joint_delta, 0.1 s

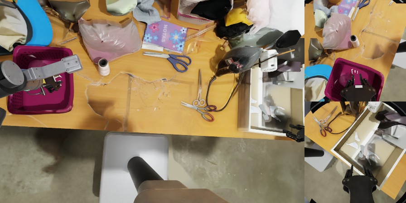R joints 46 106 -73 -75 51 9 60, 291 -605 145, 35 24 -91, 56 -83 0, 39. L joints -112 85 124 -97 -27 28 -57, 417 412 137, 26 -18 -95, -89 -43 -16, 21. Camera 262 210 862, 14 -21 -97, 6 -97 22

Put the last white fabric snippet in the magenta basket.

R500500500500500500500499 L492472500442568454471501
